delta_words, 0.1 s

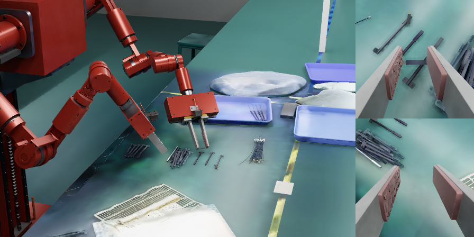R -52 734 1549, 53 83 17, 31 0 -95, 36. L 76 791 1681, 24 70 -67, -94 -1 -34, 27. Camera 831, 0 39 92, 100 0 0

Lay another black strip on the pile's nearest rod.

R close 2 L right 2 down 2 near 21 ccw 2 close 27
